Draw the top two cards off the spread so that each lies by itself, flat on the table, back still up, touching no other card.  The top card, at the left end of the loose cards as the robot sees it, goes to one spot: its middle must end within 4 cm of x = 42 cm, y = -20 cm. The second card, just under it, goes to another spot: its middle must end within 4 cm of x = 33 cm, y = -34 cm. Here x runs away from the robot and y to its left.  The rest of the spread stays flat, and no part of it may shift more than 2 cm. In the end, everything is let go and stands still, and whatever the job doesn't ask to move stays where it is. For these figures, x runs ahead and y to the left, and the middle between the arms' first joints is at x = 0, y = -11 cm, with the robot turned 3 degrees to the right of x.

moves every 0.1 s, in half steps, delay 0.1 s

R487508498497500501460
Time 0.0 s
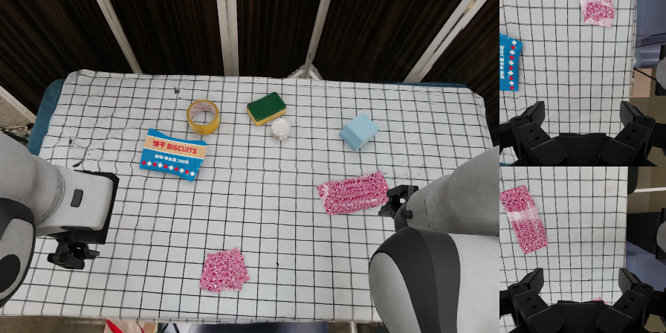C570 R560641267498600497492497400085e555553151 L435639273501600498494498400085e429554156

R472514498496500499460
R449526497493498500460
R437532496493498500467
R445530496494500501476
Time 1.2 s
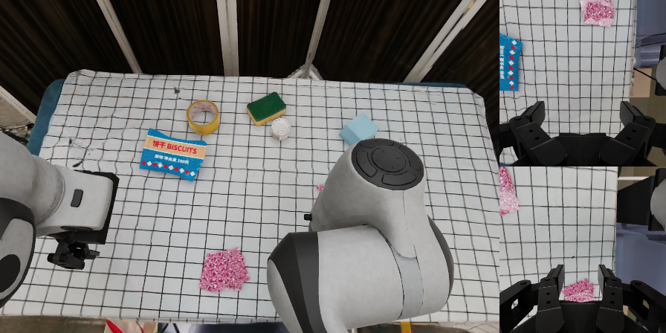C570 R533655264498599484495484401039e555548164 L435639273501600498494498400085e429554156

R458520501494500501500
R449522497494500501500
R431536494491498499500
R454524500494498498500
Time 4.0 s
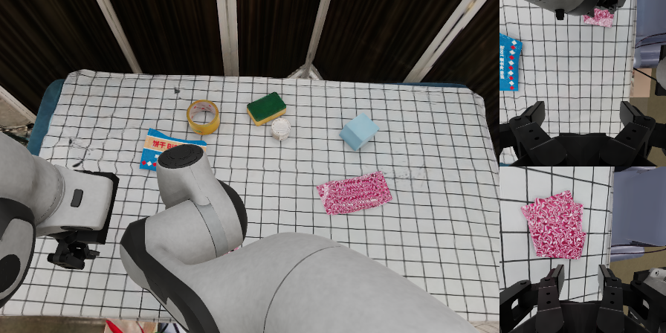C570 R474686259499590457500457410039e538554218 L435639273501600498494498400085e429554156

R494502498
hold
hold
hold
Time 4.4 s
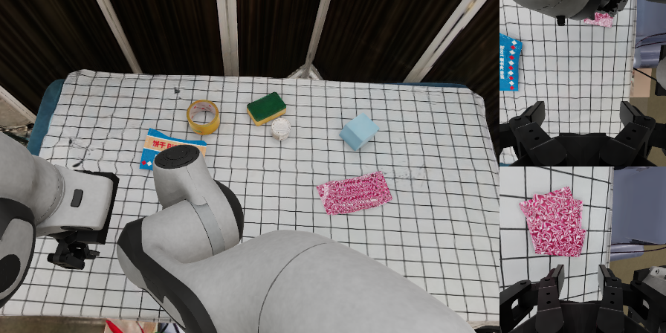C570 R473686259500590457499457410039e537555219 L435639273501600498494498400085e429554156

hold
R499518487500502500500
R500534476500504500500
R499546470499506502500
R498542474499506502500
R498538482502506501500
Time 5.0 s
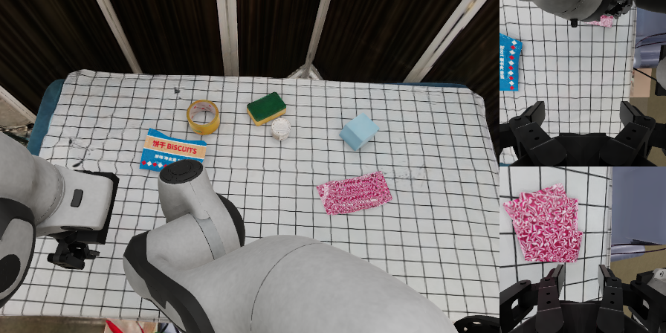C570 R473693254499590456497456410039e536556220 L435639273501600498494498400085e429554156

R498540482502506501500
R498542482502506501500
R499542487500506500500
R498534496
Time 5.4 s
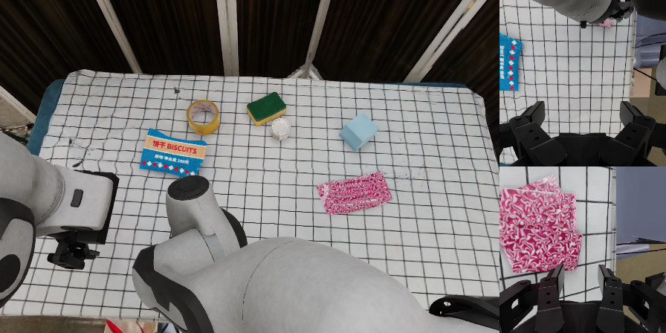C570 R473702250497590456493456410039e534558223 L435639273501600498494498400085e429554156

R498528499
R499522504
R501520503
R498514511
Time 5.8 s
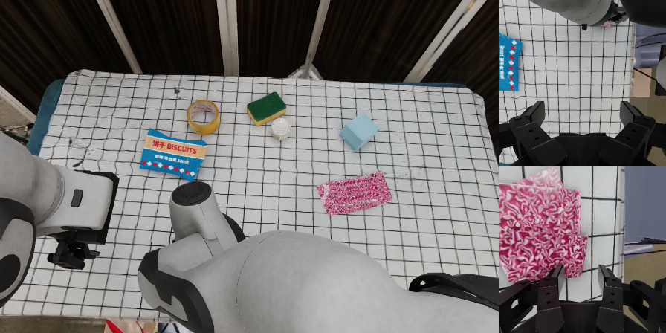C570 R473707250496590456492456411039e533561227 L435639273501600498494498400085e429554156

R498514518
R498508535
R497502547
R499500558
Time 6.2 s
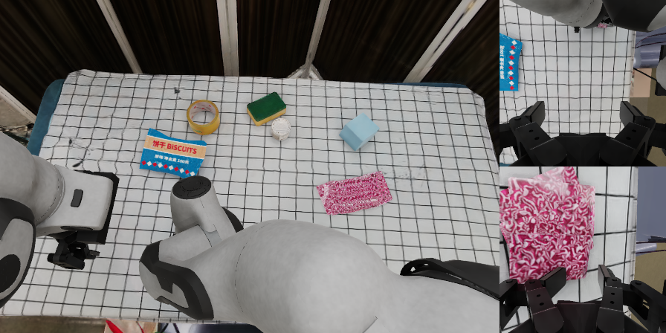C570 R472709255496590457492457410039e532563230 L435639273501600498494498400085e429554156

R500502563
R508504566499496502500
R514504565499494502500
R522502563500488500500
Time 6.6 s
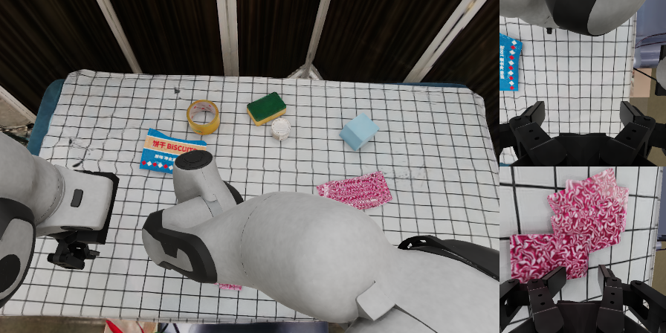C570 R473709268496590456494456410039e532567235 L435639273501600498494498400085e429554156

R526502561500482500500
R535502555498478499500
R543502551498476499500
R556504538501476498500
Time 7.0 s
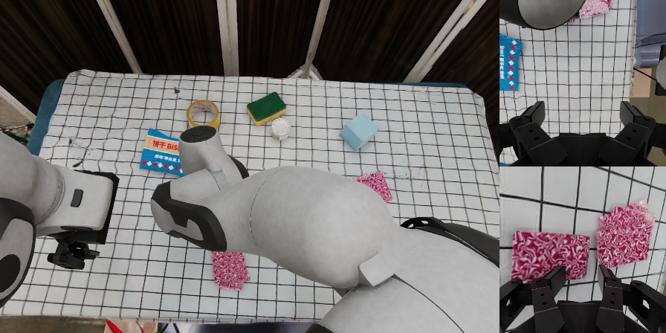C570 R479709281503590456506456410039e533570240 L435639273501600498494498400085e429554156

R564504527500476500500
R541502511500486500500
R542500509500486500500
R555500508500476500500
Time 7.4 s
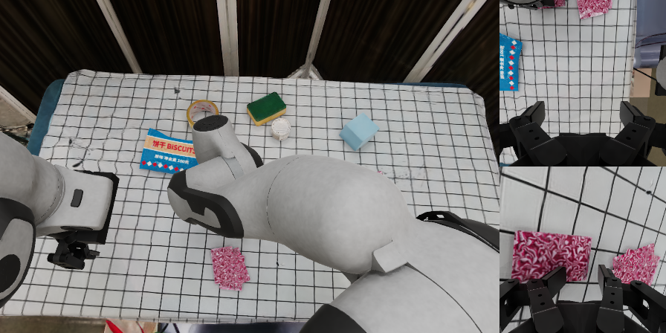C570 R490709286509590457519456412039e536571242 L435639273501600498494498400085e429554156

R547500506500484500500
R550502505502486501500
R555502504502478501500
R547500503500486500500
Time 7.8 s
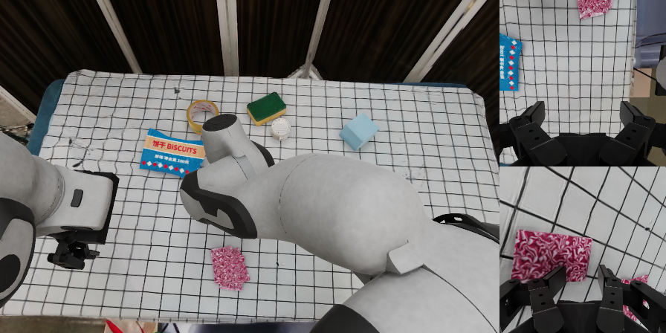C570 R498709287514590458530456415039e538570241 L435639273501600498494498400085e429554156

R545500504500488500500
R545502504500484500500
R548502501500486500500
R539502503501490503500
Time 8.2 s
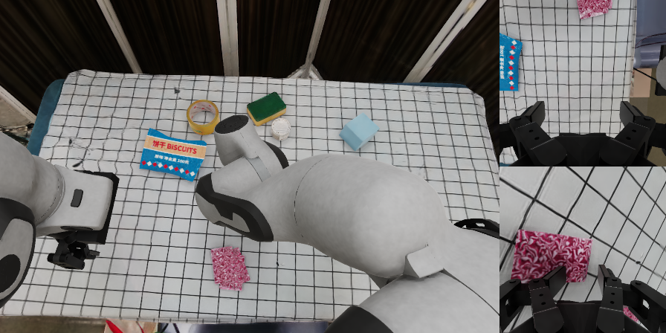C570 R510709288520590460540456420039e540568240 L435639273501600498494498400085e429554156

R532502503502492501500
R526500501500492500500
R523500501500494500500
R517502500
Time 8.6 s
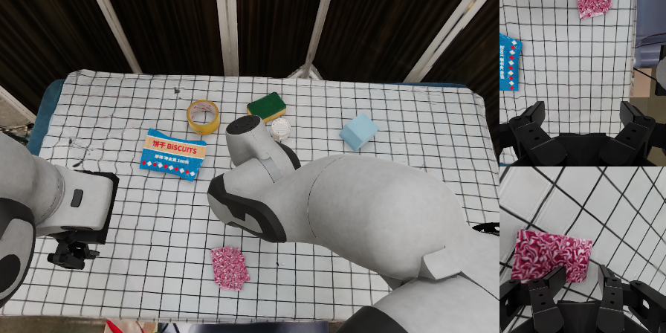C570 R517709289522590462545456422039e542567239 L435639273501600498494498400085e429554156

R516502499500496500500
R514502500
R516500501502496501500
R516500501
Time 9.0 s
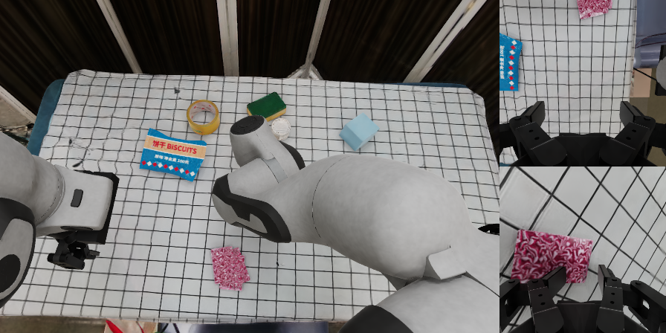C570 R519709289523590462546456423039e543567239 L435639273501600498494498400085e429554156

R513500499
R506502499
hold
hold
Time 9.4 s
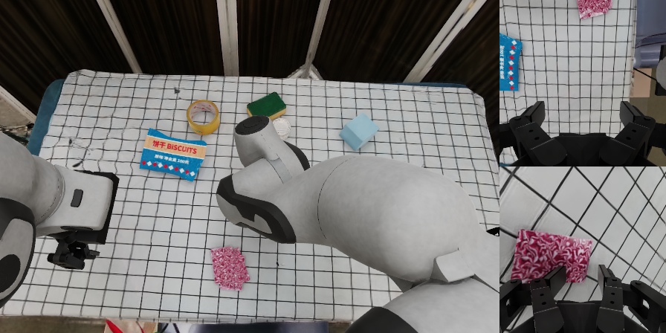C570 R521709290523590463548456424039e544566238 L435639273501600498494498400085e429554156

hold
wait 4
R500490500
R500478500500504500500
R497458498500510500500
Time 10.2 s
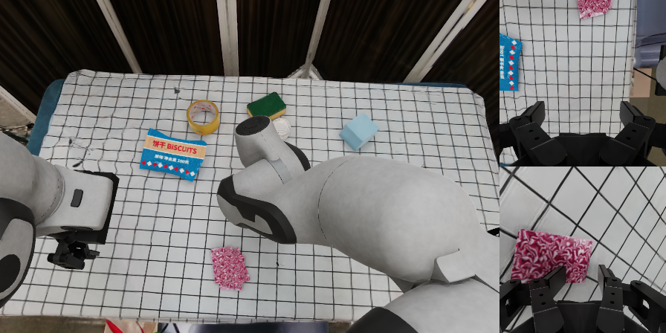C570 R522708290523590463547457423039e544565238 L435639273501600498494498400085e429554156

R493444493498514499500
R474452478498514499500
R458466466499516502500
R444484457499516502500
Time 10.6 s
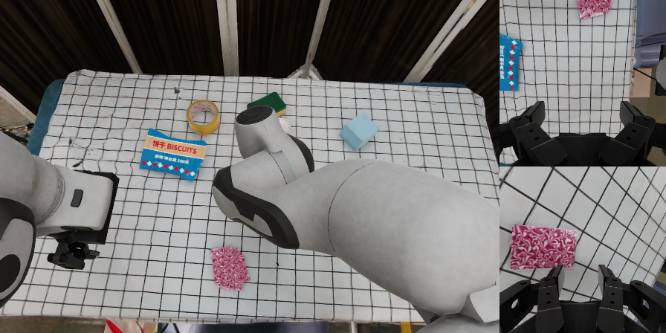C570 R518699287519590461540456419039e544561232 L435639273501600498494498400085e429554156

R444488457500518500500
R445492460500516500500
R444492457500516500500
R444490457500518500500
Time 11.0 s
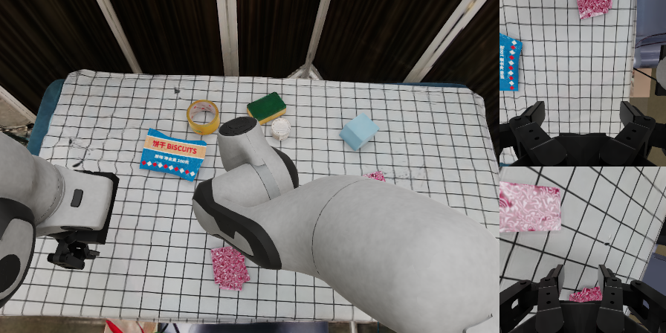C570 R507697279514590458529456415039e542559229 L435639273501600498494498400085e429554156

R446490458500516500500
R446490458502516501500
R444492457501518503500
R444490457499516502500
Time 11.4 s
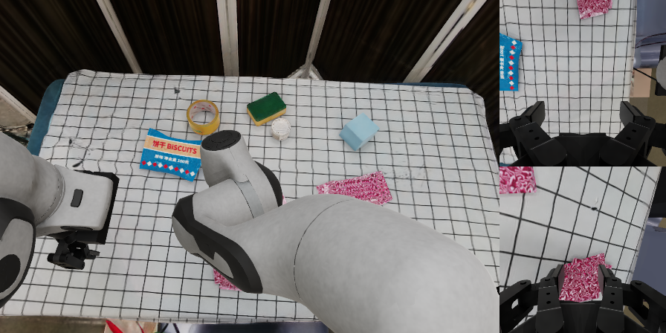C570 R496696270509590457519456412039e540557225 L435639273501600498494498400085e429554156

R446490458500516500500
R448490462500516500500
R456492465500514500500
R473494479500508500500
